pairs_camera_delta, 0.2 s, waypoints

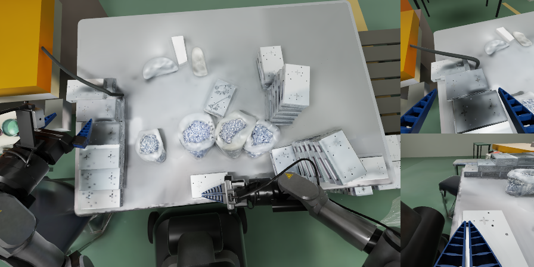R 18 215 694, -95 15 27, -11 -98 17, 4. L -367 -38 561, 11 -68 72, 99 16 0, 101. Camera 754, 1 -18 -98

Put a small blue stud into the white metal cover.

R: position x=+0 y=+0 z=+1 rotation rx=+0.0 ry=+0.1 rz=+0.0 grip=+15
